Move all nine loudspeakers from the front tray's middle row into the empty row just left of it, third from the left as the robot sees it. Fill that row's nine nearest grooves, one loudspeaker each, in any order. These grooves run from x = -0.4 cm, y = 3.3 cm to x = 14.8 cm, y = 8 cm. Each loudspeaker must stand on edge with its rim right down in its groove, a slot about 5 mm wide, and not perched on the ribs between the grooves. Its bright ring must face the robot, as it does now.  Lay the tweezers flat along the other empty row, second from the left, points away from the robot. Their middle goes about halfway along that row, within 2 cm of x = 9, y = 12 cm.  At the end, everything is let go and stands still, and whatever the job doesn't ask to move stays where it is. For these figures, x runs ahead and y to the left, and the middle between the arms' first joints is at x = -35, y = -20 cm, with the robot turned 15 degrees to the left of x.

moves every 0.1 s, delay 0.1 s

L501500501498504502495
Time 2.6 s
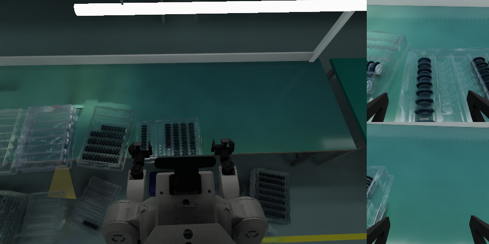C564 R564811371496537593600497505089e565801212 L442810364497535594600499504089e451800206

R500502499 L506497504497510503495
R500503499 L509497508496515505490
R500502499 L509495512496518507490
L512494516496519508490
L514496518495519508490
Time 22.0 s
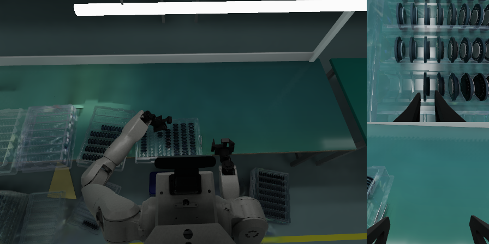C564 R564811371496537593600497505089e565801212 L478830395553585503507499400016e397781298

L501506501
L500506501
L500507501
L500508500
L501506500
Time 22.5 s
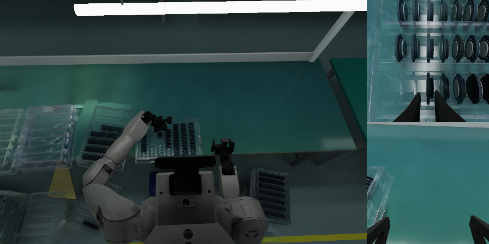C564 R564811371496537593600497505089e565801212 L478833396553585504507500400016e398782298

L501503499
hold
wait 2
L500500501500500500495
L500500501500500500495
L500500501500500500493
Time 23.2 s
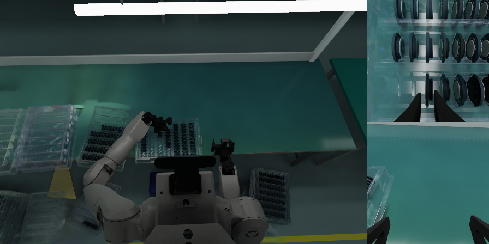C564 R564811371496537593600497505089e565801212 L478833395553585503507500400010e398782298

L500499500500500500494
L500499500500500500495
hold
hold
hold
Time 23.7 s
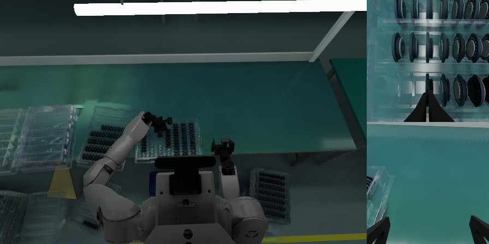C564 R564811371496537593600497505089e565801212 L478833395553585503507500400003e397781298

L499492500
L498484501
L498477500
L497471497
L492473491
L485477487
L478489478
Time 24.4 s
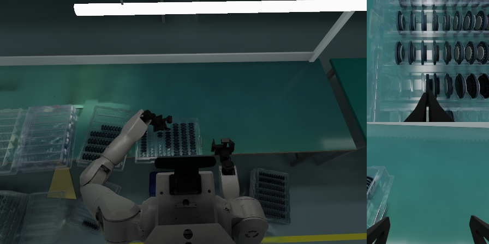C564 R564811371496537593600497505089e565801212 L476820392553585504506501400003e392779295

L474499471
L478505474
L482510478
L486509483
L492506487
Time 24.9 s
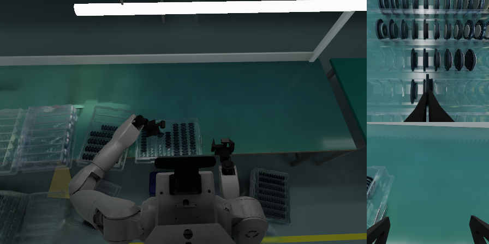C564 R564811371496537593600497505089e565801212 L468823381553585503507499400003e385777287

L493509493
L496511497
L497511498
L498508498
L498508498
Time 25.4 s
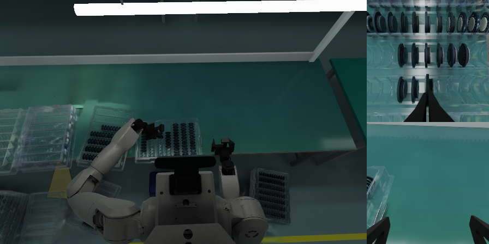C564 R564811371496537593600497505089e565801212 L467826379553585503506500400003e383777284

L499508499
L500509500
L500509500
L501507500
L501504500
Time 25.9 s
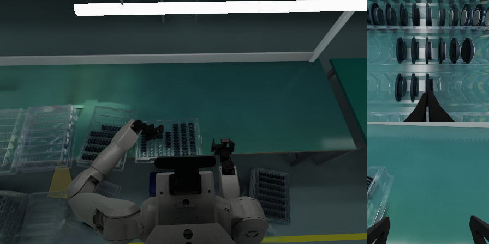C564 R564811371496537593600497505089e565801212 L466829380553585503507500400003e384778283

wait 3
L500503499
L500506499
L500508499
L500508499
L500508500
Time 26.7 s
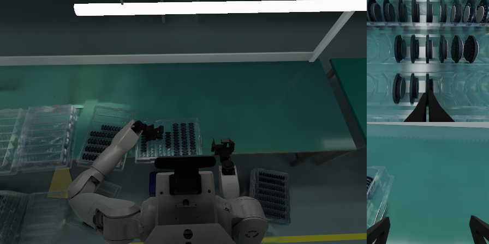C564 R564811371496537593600497505089e565801212 L466832380553585503507500400003e384778283

L500506500
L500506500
L500506500
L500505500
L500506500
L500505500
L500505500
L500505500
L500506500
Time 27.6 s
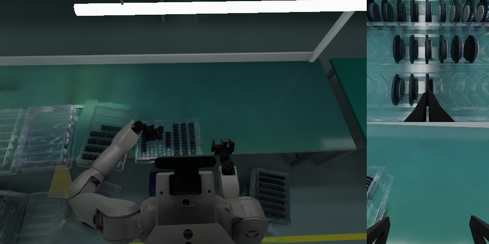C564 R564811371496537593600497505089e565801212 L466832380553585504507500400003e385779283

L500503499
hold
hold
L500499499500500500515
L500499500500500500515
L500493500500500499510
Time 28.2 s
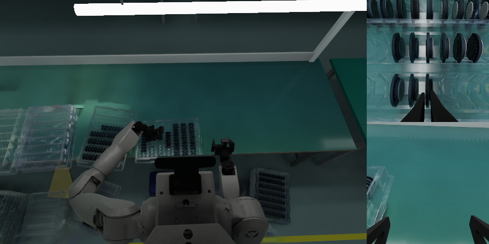C564 R564811371496537593600497505089e565801212 L466834380553585504507500400016e385779283

L499485502
L499481503
L501479502
L506479509
L511480514
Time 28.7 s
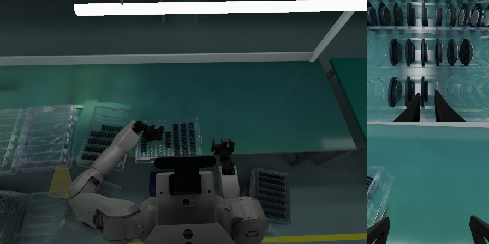C564 R564811371496537593600497505089e565801212 L467828380553585503507499400016e386779286

L520486520
L527492522
L521497517
L516501512
L512505511
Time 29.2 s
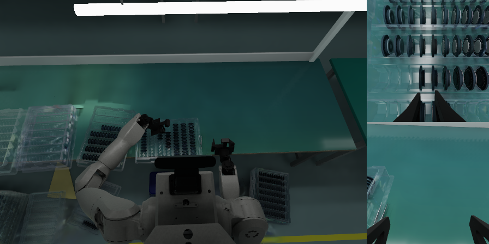C564 R564811371496537593600497505089e565801212 L477825389554584504507500400016e392780293

L507505509
L506505505
L503507504
L502507504
L501506503
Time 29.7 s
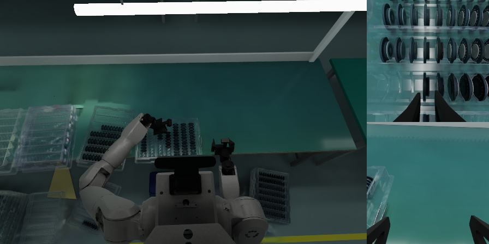C564 R564811371496537593600497505089e565801212 L478830390554584503507499400016e395781294

L501505502
L501505502
L500507502
L500507502
L500505501
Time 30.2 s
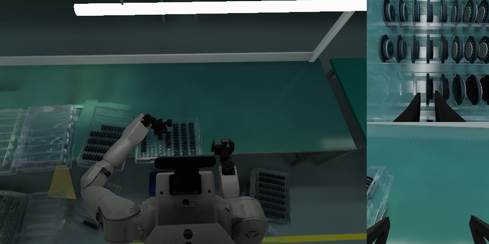C564 R564811371496537593600497505089e565801212 L478832391554584503507499400016e396782294

L500502501
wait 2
L500498502
L499499501
L499499501
L500499501500500500495
L500499501500500500495
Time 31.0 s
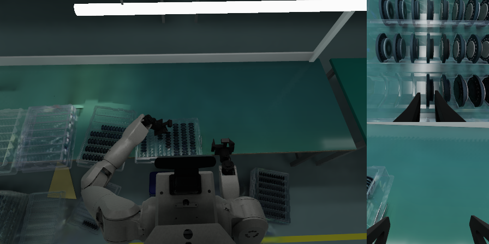C564 R564811371496537593600497505089e565801212 L479833391554584503507499400014e396782294

L500500500500500500493
L499500500500500500494
L499500500500500500495
hold
hold
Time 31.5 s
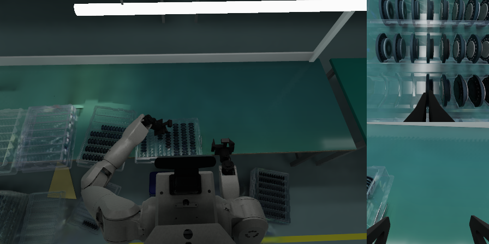C564 R564811371496537593600497505089e565801212 L479833391554584503507500400003e396782294

hold
L499492500
L499484501
L498476499
L498470498
L493472491
L486477487
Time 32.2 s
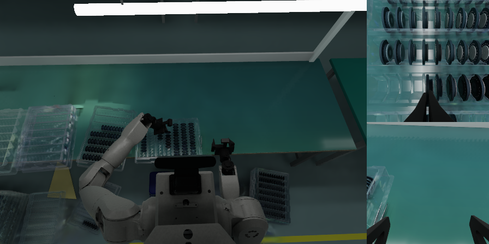C564 R564811371496537593600497505089e565801212 L478824389554584503506500400003e392780293

L479489477
L475500470
L479506473
L483509477
L487509482
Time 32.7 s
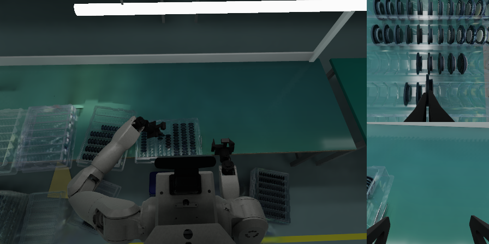C564 R564811371496537593600497505089e565801212 L468822378553585503507500400003e383777284

L493506486
L494509493
L497511497
L498511498
L498509498
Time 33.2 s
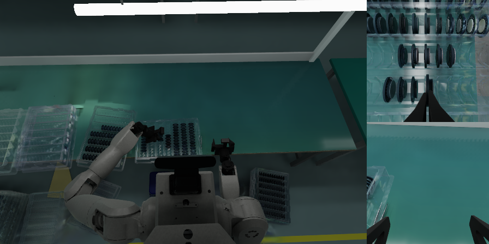C564 R564811371496537593600497505089e565801212 L467826374553585503506500400003e381777280

L498509498
L500508499
L500508500
L501508500
L501507499
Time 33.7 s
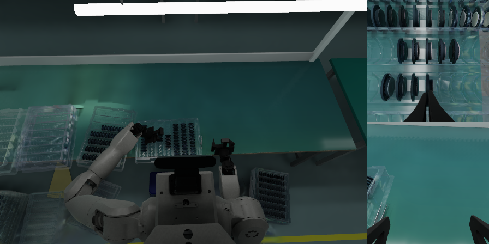C564 R564811371496537593600497505089e565801212 L466828375553584504507500400003e381777280

L501504499
L501502499
hold
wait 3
L501503500
L500505501
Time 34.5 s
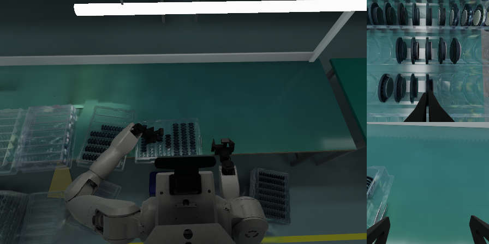C564 R564811371496537593600497505089e565801212 L466829375554584504507500400003e382778279

L500507500
L500508499
L500508499
L501507500
L501503500
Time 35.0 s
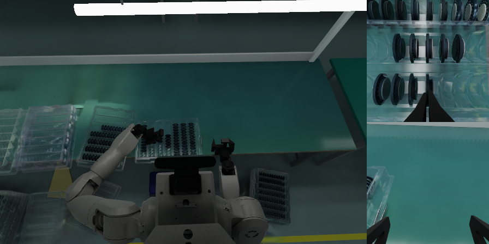C564 R564811371496537593600497505089e565801212 L466833375554584504507500400003e383779279

hold
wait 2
L500501500500500501515
L500501500500500501515
L499494500500500500510
L499485501
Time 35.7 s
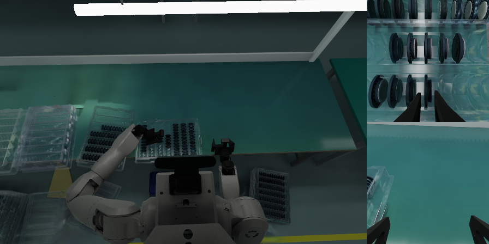C564 R564811371496537593600497505089e565801212 L467834374553585503507500400016e383779279

L500482502
L501479502
L505479509
L510482512
L520489518
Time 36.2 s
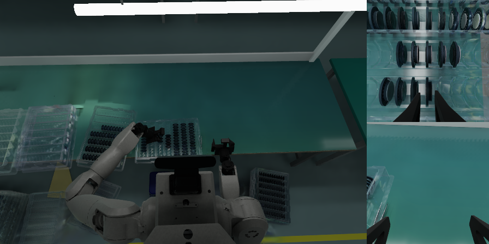C564 R564811371496537593600497505089e565801212 L469826378553585504507500400016e385779283

L527493520
L521497515
L516501511
L512505511
L507506507
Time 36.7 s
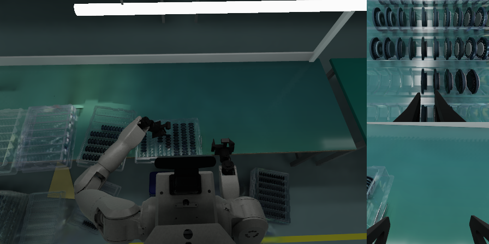C564 R564811371496537593600497505089e565801212 L477827385553584504507500400016e391781290

L506506503
L503508502
L502509503
L501507501
L501505500
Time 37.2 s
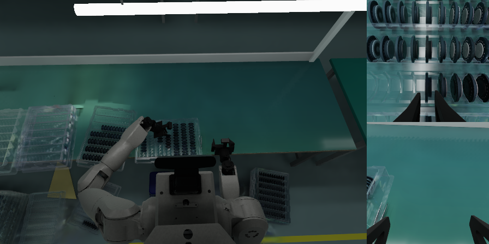C564 R564811371496537593600497505089e565801212 L479830385553584503507499400016e393782291

L500506501
L500507501
L500508500
L500505499
L500502499
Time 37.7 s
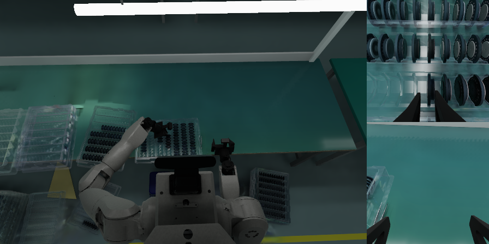C564 R564811371496537593600497505089e565801212 L479833386553584504507500400016e394783291

hold
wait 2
L500500500500500500495
L500500500500500500495
L500499500500500500493
L500500500500500500494
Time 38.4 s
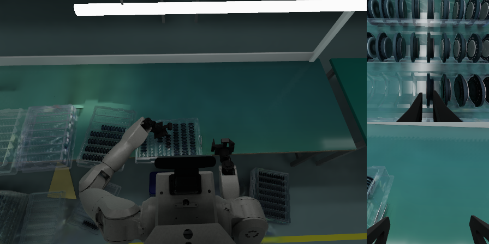C564 R564811371496537593600497505089e565801212 L479833386553584504507500400006e394783291

L499500500500500500495
hold
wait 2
L499492500
L499484501
L499476500
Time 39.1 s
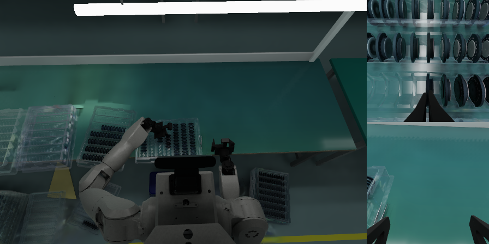C564 R564811371496537593600497505089e565801212 L479832386553585504507500400003e393782291

L497471497
L492471491
L486476488
L478489478
L475500471
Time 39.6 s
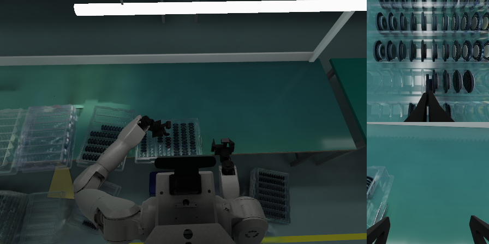C564 R564811371496537593600497505089e565801212 L475819382554584505507502400003e387779288

L478505473
L483509477
L486508483
L492505488
L494508494
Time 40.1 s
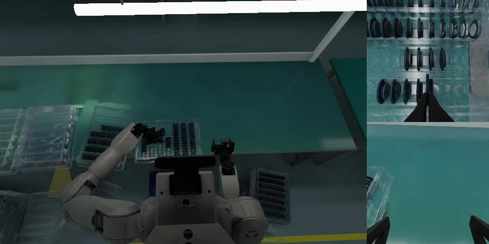C564 R564811371496537593600497505089e565801212 L468824370553585502507499400003e380776278

L496510497
L498510498
L499508499
L499508499
L499507500
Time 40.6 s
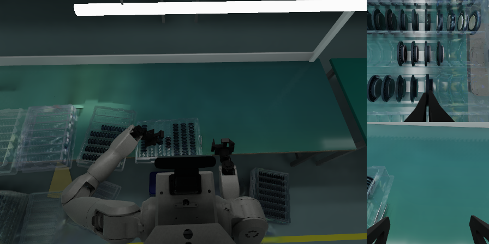C564 R564811371496537593600497505089e565801212 L467827369553585503507500400003e380777276

L499508500
L500508500
L501507500
L501504500
hold
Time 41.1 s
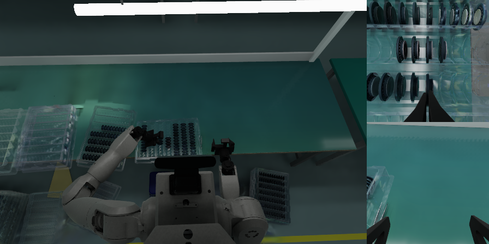C564 R564811371496537593600497505089e565801212 L466830370553585504507500400003e380777276

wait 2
L501502500
L501505500
L500507500
L500508499
L500508499
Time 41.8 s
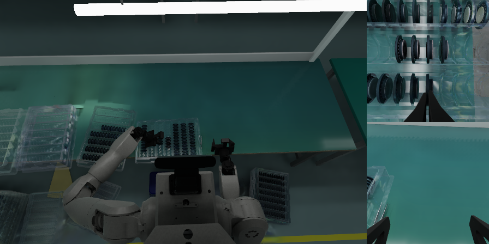C564 R564811371496537593600497505089e565801212 L466832370553585504507500400003e381778276

L501507500
L501504500
hold
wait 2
L500501499500500500515
L500500499500500500515
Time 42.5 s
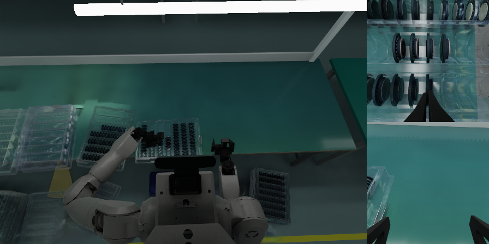C564 R564811371496537593600497505089e565801212 L466833370553584504507500400011e381778275

L499494500500500500510
L499486501
L500481502
L501478502
L506480508
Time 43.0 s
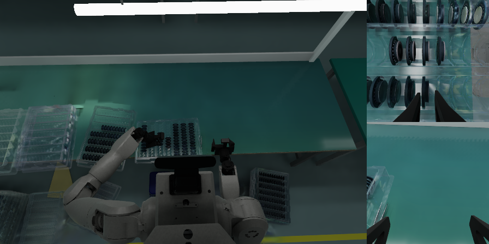C564 R564811371496537593600497505089e565801212 L468830369553585503507499400016e382778278

L511482513
L520487519
L527492522
L521496515
L516500511
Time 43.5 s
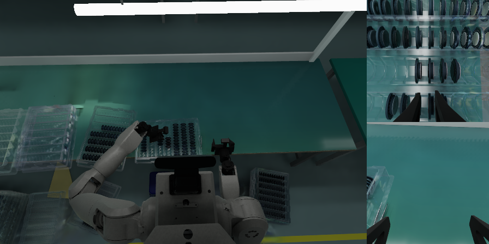C564 R564811371496537593600497505089e565801212 L476825378554584504507501400016e386780284

L511505510
L507505508
L507505504
L503506504
L502507504
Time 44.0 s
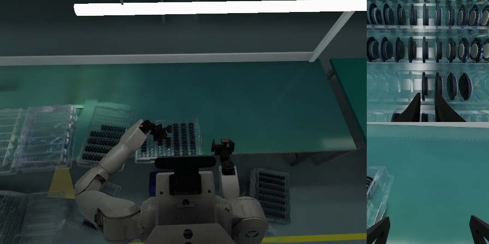C564 R564811371496537593600497505089e565801212 L479829380553584503507499400016e391782287

L501506503
L501504502
L500504501
L500506501
L500506501
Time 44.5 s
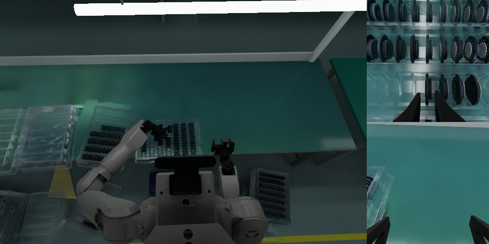C564 R564811371496537593600497505089e565801212 L479832381553584504507500400016e392783287

L500504500
hold
hold
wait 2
L499499501500500500495
L500499501500500500495
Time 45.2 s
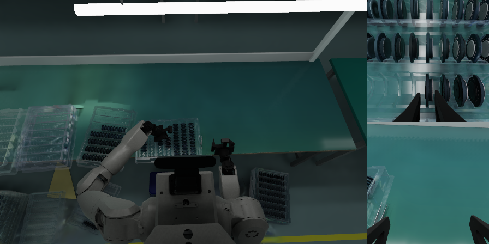C564 R564811371496537593600497505089e565801212 L479833381553584504507500400014e392783287

L500499501500500500492
L500500500500500500494
L500500500500500500495
hold
hold
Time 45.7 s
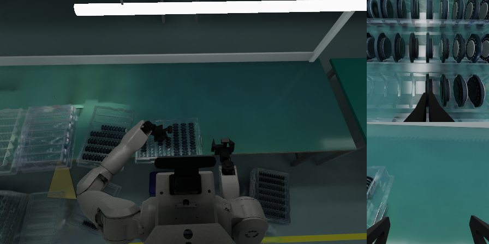C564 R564811371496537593600497505089e565801212 L479833381553584504507500400003e392783287

hold
L499492500500500500505
L498484501
L498477500
L498470497
L493472491
L486477487
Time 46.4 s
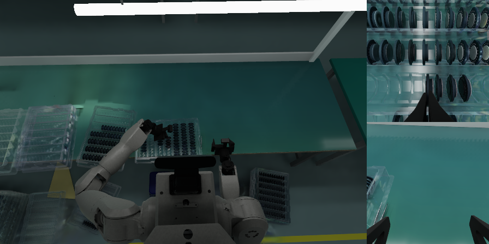C564 R564811371496537593600497505089e565801212 L478823379554584504506501400003e387780285

L478489477
L475500470
L479505472
L483508477
L486508482
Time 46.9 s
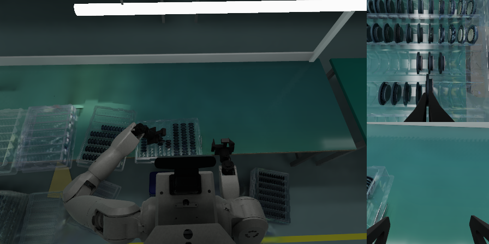C564 R564811371496537593600497505089e565801212 L469822368552585504507500400003e380776278

L492506487
L494509493
L497511496
L498511497
L498509498
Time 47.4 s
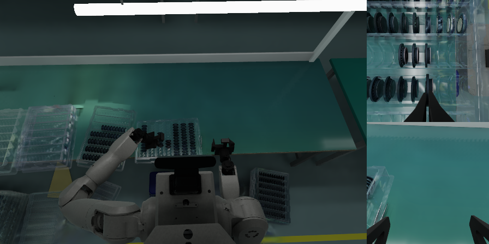C564 R564811371496537593600497505089e565801212 L467826365553585504507500400003e378776273

L499509498
L500508500
L500507500
L501507500
L501507499
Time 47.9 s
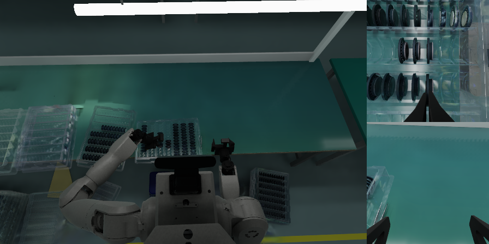C564 R564811371496537593600497505089e565801212 L466829365553585504507500400003e378776272

L501505499
L501502499
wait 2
L501503500
L501505500
L500507499
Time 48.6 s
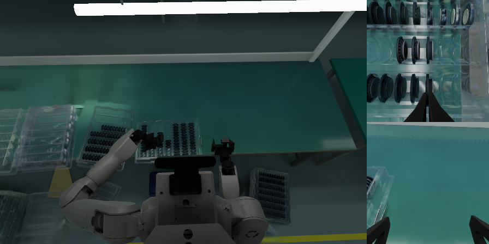C564 R564811371496537593600497505089e565801212 L467830365553585504507500400003e379777272

L500508499
L500509499
L500507500
L500503499
hold
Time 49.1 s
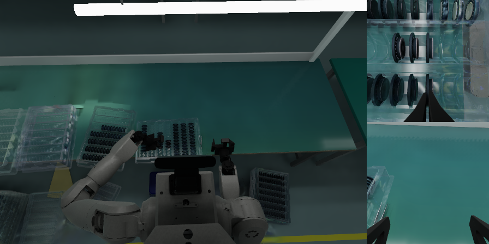C564 R564811371496537593600497505089e565801212 L467833365553584504507500400003e379778272

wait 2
L500501500500500500515
L500501500500500500515
L499494500499500500510
L499487501
L500482502
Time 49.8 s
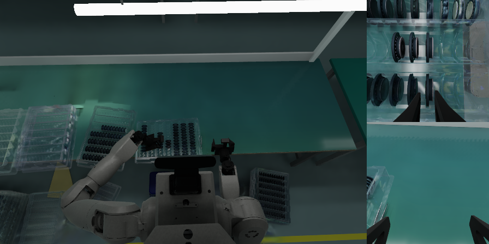C564 R564811371496537593600497505089e565801212 L467833364553585503507499400016e379778272

L502479503
L508480507
L512482512
L521487519
L527492522
